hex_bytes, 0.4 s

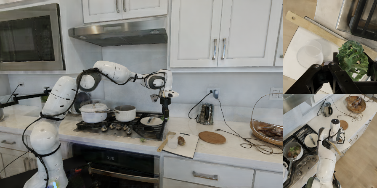R 163 348 913, 0 100 1, -1 -1 100, 39. Camera 515, 0 18 98, 100 1 0

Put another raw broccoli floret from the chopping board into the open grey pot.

9929B0782804803836FFB
